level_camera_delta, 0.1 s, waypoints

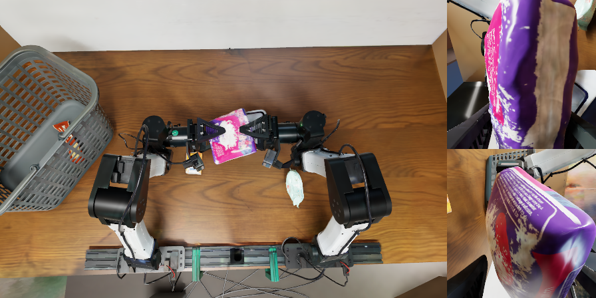R 53 747 293, -100 0 -2, 0 -100 -3, 70. L -12 758 294, 100 0 4, 0 100 -3, 58. Camera 944, 0 95 32, 100 0 0

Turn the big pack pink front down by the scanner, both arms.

R500507497495499499485 L500497501501500500496
